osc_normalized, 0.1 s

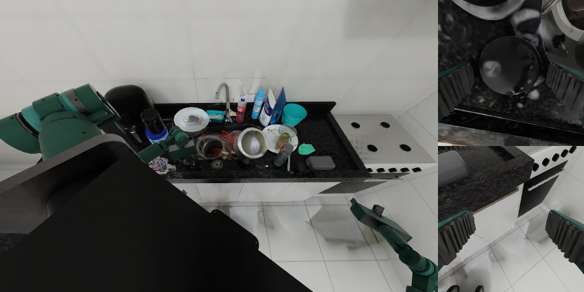R 562 -455 99, 75 2 -66, 2 -100 -1, 80. L 298 473 20, 1 0 -100, 79 -62 1, 80. Base. Head 34 56. Camera 50 45 846, 46 32 -83, 56 -83 -1

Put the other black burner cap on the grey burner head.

[0.000, 0.000, 0.000, 0.000, 0.000, 0.000, -1.00, 0.000, 0.001, -0.006, 0.000, 0.000, 0.000, -0.98, 0.000, 0.000, 0.000, 0.000, 0.000]
